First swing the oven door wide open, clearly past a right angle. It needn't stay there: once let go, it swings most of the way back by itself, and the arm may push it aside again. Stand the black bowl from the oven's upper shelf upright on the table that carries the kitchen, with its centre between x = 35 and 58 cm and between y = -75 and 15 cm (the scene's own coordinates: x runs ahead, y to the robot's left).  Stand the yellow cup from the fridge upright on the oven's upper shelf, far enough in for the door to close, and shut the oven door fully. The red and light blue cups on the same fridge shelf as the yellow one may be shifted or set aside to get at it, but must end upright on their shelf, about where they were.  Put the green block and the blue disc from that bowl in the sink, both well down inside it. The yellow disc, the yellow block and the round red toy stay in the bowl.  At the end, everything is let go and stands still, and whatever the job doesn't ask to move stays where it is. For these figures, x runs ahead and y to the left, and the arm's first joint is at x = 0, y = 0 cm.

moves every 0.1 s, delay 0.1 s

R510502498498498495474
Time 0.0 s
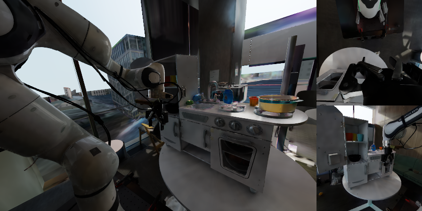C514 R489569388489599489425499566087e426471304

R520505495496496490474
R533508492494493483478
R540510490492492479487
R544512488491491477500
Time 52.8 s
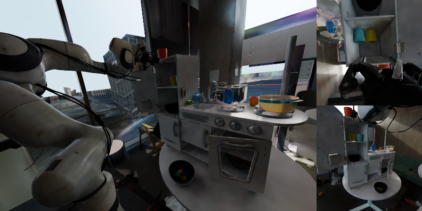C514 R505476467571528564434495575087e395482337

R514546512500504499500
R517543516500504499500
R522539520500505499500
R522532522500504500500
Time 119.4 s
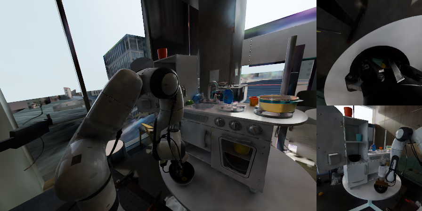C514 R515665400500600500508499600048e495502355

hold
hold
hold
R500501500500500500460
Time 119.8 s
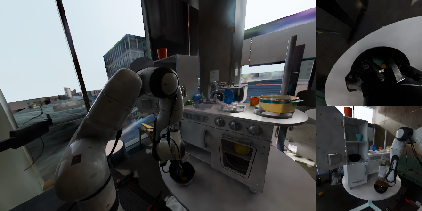C514 R514665400500600500508500600048e494502355

R500501500500500500460
R501500500500500500460
R500501500500500500461
R500501500500500500461
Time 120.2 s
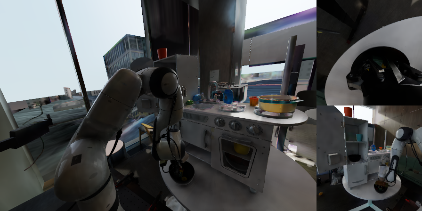C514 R514665400500600500508500600039e494501355

R500501500500500500461
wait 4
R500492500
R500482500
R500468500
R500456499
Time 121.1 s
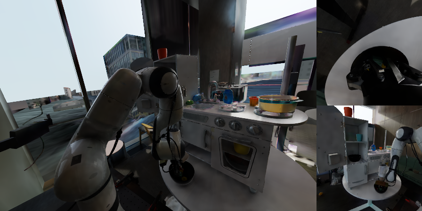C514 R515663401500600501508499600039e493499353

R500443497
R500434494
R498448492
R497465491
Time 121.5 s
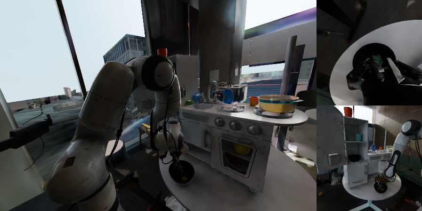C514 R516648402501600502509498600039e489491346

R496483491
R495493494
R497497497
R499497499
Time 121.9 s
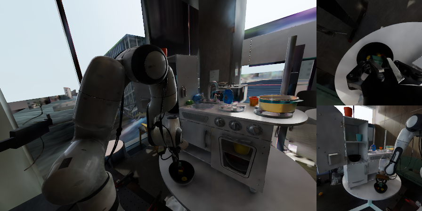C514 R515645400501600501508499600039e485487343

R500497500
R501497500
R501497500
R501498500
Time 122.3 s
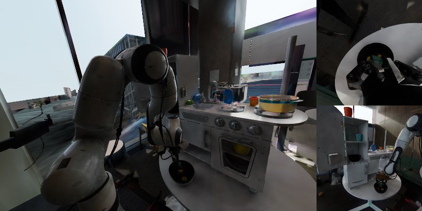C514 R514644400500600501508499600039e485486342

hold
hold
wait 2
R502487501500502495490
R505473502499504490490
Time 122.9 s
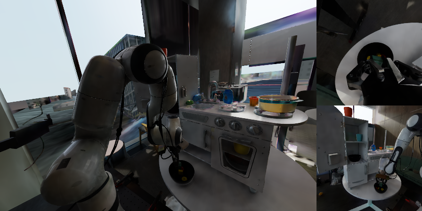C514 R515644400500600500508500600039e483485342

R509455503499506483490
R512441503498508477490
R514429502498509475490
R515422500498511476490
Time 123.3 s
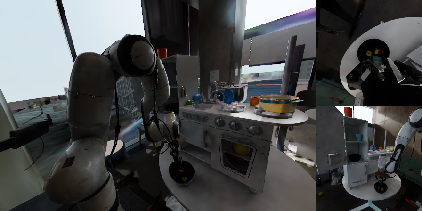C514 R518631402516599498514499599039e471479341

R518419498499513482490
R521419496501514488490
R522421496503515497490
R521423497504514503490
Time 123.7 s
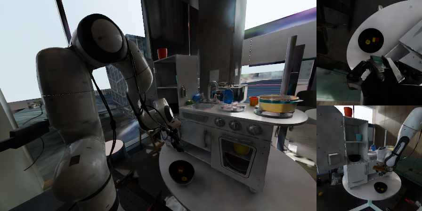C514 R524608402529596494529497596039e452471335

R521424501505513507490
R523424505507513509490
R525425509509514509490
R526426512510514510490
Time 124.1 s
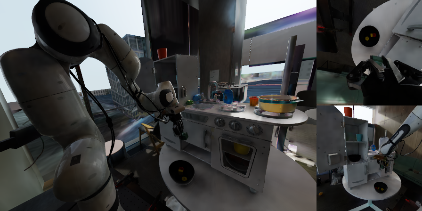C514 R529585401521598496544494590039e440468328

R525427514512515510490
R524427517513516510490
R526428520514516509490
R528429522514517509490
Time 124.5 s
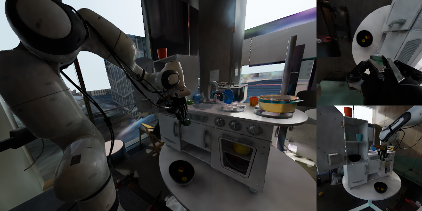C514 R533563404512599507558488580039e437468325

R536436527513517510490
R545442532511518511490
R551460535508515511490
R557477538505513511490
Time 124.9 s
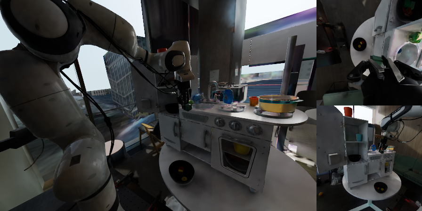C514 R539542411505598519570483570039e440468326

R559491538503511510490
R560501538501510510490
R561505538499508510490
R560507538499508509490
